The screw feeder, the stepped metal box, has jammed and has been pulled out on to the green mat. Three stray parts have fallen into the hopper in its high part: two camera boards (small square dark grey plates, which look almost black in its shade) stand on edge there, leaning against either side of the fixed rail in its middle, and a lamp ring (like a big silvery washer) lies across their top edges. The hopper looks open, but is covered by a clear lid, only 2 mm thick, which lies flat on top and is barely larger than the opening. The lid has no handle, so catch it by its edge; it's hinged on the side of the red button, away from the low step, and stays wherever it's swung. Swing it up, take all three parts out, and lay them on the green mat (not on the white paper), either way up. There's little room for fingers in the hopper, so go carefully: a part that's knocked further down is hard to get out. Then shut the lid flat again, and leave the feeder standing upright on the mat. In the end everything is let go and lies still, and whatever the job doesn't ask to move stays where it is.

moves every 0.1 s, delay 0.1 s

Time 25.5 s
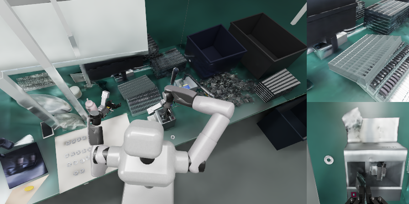C559 R527778386501600497469504595002e589683346 L430786422531556577593498463070e417779296

R526499453491514498499
R526500452491514499499
R526505463491516500499
R526508475491517500498e520504480
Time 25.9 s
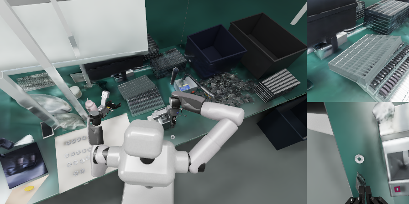C559 R537779367501599483490517598002e599684338 L430786422531556577593498463070e417779296

R526513490491517501498e515507486
R526517502493517502499
R525520507492519502499
R525521508492519502499
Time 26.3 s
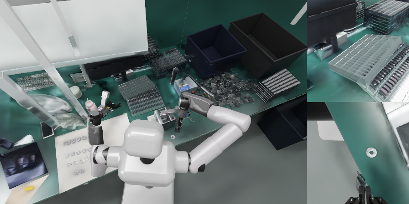C559 R547784364494596472513528595002e605688333 L430786422531556577593498463070e417779296

R525520508492518503498
R525520507492518503499
R525521508492518502499
R525521508492518502498
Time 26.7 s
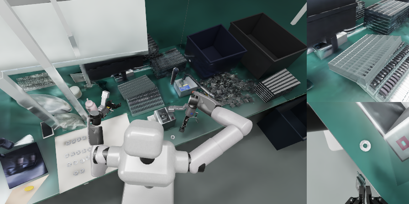C559 R557792367483592465535539585002e609695331 L430786422531556577593498463070e417779296

R524526507492518502498e505525500
R523531506492518502498e504528502
R511539499494512502499
R502544494497505501498
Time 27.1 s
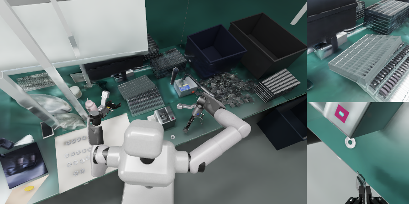C559 R566803370471588462552548570002e610703332 L430786422531556577593498463070e417779296

R497537491
R497528493
R497518497
R498513498e500512500
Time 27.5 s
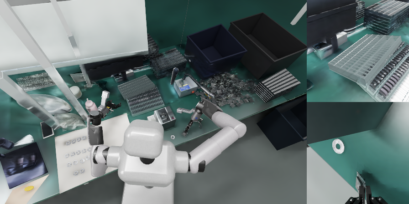C559 R566816368470587461554550568002e609710334 L430786422531556577593498463070e417779296

R499507500e501508499
R500503499
hold
hold
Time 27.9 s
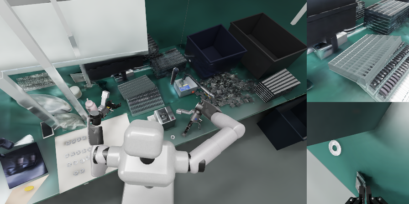C559 R565818368470587461554550568002e609712335 L430786422531556577593498463070e417779296

R500501500500500500520
R501502501500500500520
R505500506500500500515
R509497511501499499500
R509485511505496497500
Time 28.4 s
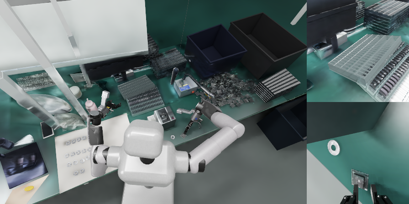C559 R567818369470587461553550568021e609712335 L430786422531556577593498463070e417779296

R505473508508493496500
R502462506511490495500
R503456506513488493500
R500454506513487494500
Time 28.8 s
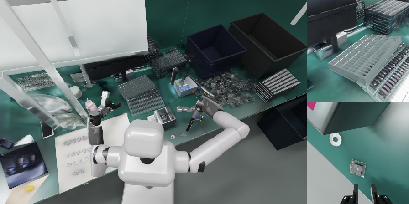C559 R569807372481593468548537579021e611705331 L430786422531556577593498463070e417779296

R497456505513487495500
R492462501511486496500e506485483
R487467498509484497500
R480476495507483498500
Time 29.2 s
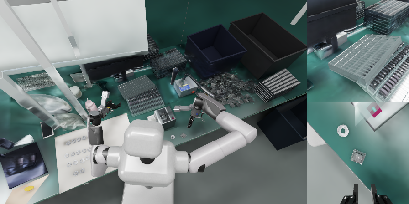C559 R568791372493598481533520592021e614697324 L430786422531556577593498463070e417779296

R476482493505482499500
R472488490503481499500
R470491490502481500500
R469492488501480500500
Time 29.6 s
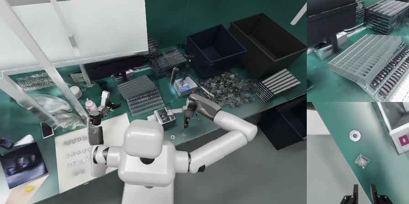C559 R558785369499599486508514599021e612693325 L430786422531556577593498463070e417779296

R470492488501480499500
R469493489501480500500
R469493489501481500500
R468495501502483500500e475482522
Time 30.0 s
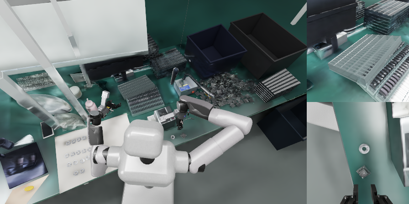C559 R546782365503599487481513597021e606689332 L430786422531556577593498463070e417779296

R465498514503484501500e469482527
R473501536505491500500
R478504548505497501500
R481506551505500502500
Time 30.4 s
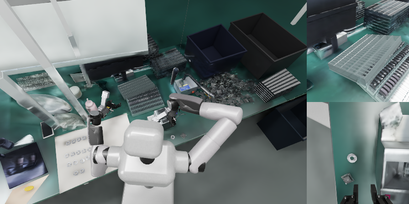C559 R534781374503600492464508593021e596684342 L430786422531556577593498463070e417779296

R482506549505500502500
R485505541504500501500
R487505535503500501500
R491503525
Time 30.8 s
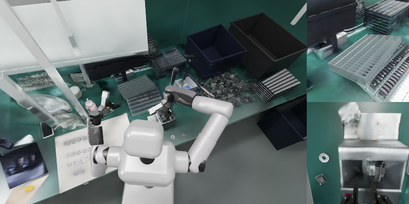C559 R527783392501600498464502593021e587687349 L430786422531556577593498463070e417779296

R494502517502500500500
R497501508
R498501502e496496501
Re497495500
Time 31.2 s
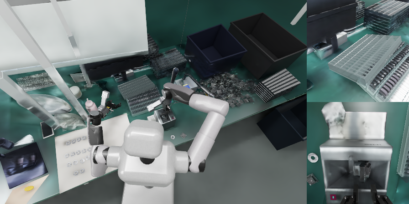C559 R525784398501600500464500593021e584688352 L430786422531556577593498463070e417779296

hold
hold
hold
hold
R495505499500500500489
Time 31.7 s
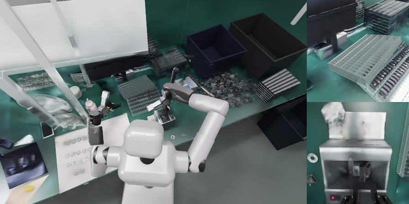C559 R525784398501600500464500593021e583687352 L430786422531556577593498463070e417779296

R491511498500500500489
R492515497499500500493
R495516497
R498513498
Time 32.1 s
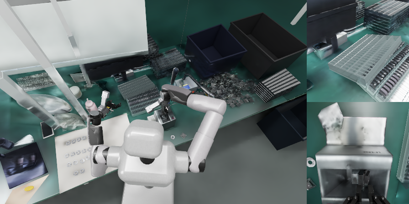C559 R522788397501600500463500593011e581689354 L430786422531556577593498463070e417779296

R500511499
R501508500
R501507500
R501504500
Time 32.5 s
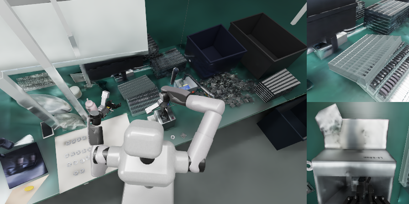C559 R522792397501600500463500593011e580691355 L430786422531556577593498463070e417779296

R501502500
hold
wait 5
R501501500500500500490
R501501500500500500490
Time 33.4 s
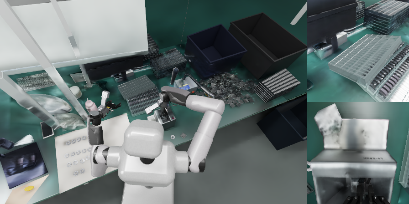C559 R522793397501600500463500593007e580691355 L430786422531556577593498463070e417779296

hold
hold
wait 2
R500494501
R499489502
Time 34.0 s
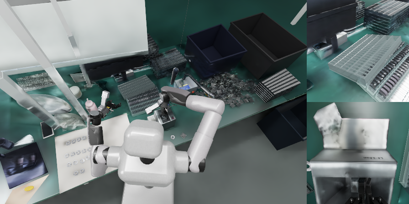C559 R522793397501600500463500593003e580691355 L430786422531556577593498463070e417779296

R498479503
R497473503
R497472503
R498474502
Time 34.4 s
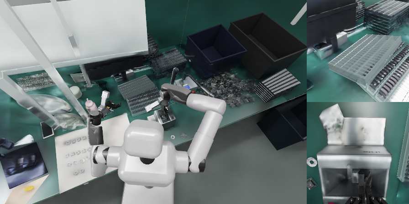C559 R523785397501600499464501593002e581688353 L430786422531556577593498463070e417779296

R498480501
R498486501
R498492500e497489497
R497496501e496491498
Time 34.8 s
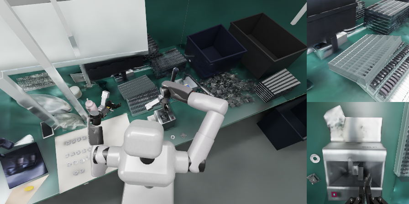C559 R522779397501600499464501593002e581684352 L430786422531556577593498463070e417779296

R499497502
R498498501
R498498501
R498498501
R499499501
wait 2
R504499491
R509499482500498500498
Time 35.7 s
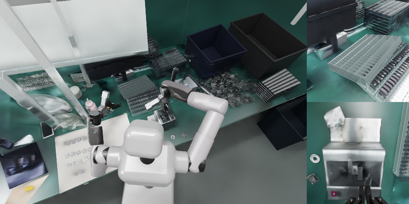C559 R522778397501600500463500593002e581682351 L430786422531556577593498463070e417779296

R517500467499497499498
R523500458498497499498
R526499452498496499498
R527499451498496499498
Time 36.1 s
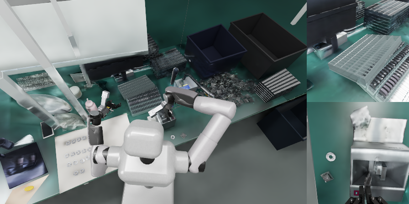C559 R529778383502600498459502591002e590680344 L430786422531556577593498463070e417779296

R532503456500495501498
R537507463502494502498
R541515487506494505498
R543521509510493508498e547543450
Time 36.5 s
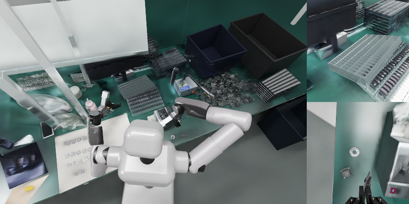C559 R543781368500600501451499587002e605682329 L430786422531556577593498463070e417779296

R543525519511494509498e542554449
R540528520510495510498
R541528523510495510498
R542527524510495510498e513536461
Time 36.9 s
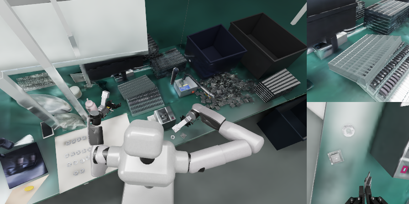C559 R559790377487597518441477578002e619698310 L430786422531556577593498463070e417779296

R539532523510496508498e507530475
R536540520508497507498
R520545511503499504499
R509546505
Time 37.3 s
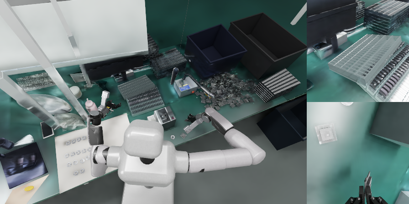C559 R573802388473591532439459568002e622708302 L430786422531556577593498463070e417779296

R500538500e497510518
R500530499e498513512
R499522497
R500516497
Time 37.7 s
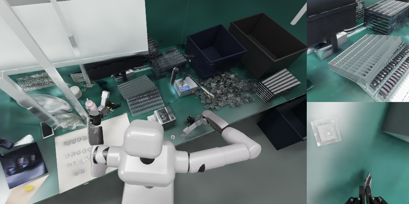C559 R573815390473591531440459568002e620711309 L430786422531556577593498463070e417779296

R501508499
R502504498
R502502499
R502502499
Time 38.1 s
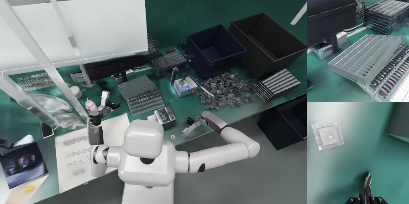C559 R573818390473591531440459569002e620711310 L430786422531556577593498463070e417779296

R502502499
R502502499
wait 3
R501501499500499500525
R501501499500499500525
R506500494500500500518
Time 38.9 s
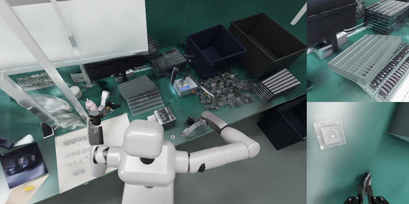C559 R573818389474591531439459568015e620711310 L430786422531556577593498463070e417779296

R500500500500500500505
R500500500
hold
hold
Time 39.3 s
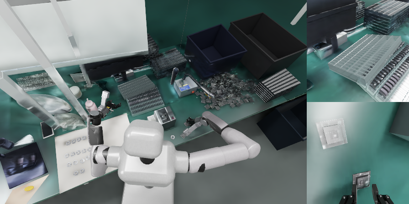C559 R574818389474591531440459569026e620711309 L430786422531556577593498463070e417779296

R501491499498502498540
R502482498496504497540
R499465500494506496532
R500456500491509495513
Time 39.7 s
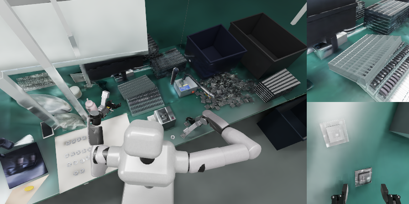C559 R576814387479594526442466574062e620710308 L430786422531556577593498463070e417779296

R499448503492510494500
R500447502491510493500
R499448501491509494500
R500450502492508494500e495491514
